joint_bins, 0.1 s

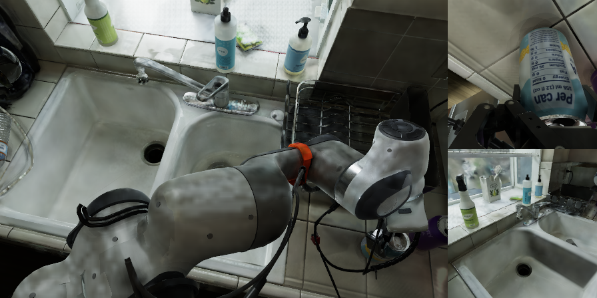R joints -23 33 -31 -85 -11 120 82, 422 -594 94, -29 -36 -89, 81 -58 -2, 66. Camera 184 -258 828, 45 13 -88, 27 -96 0

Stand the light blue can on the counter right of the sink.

127 130 128 129 129 129 128 190
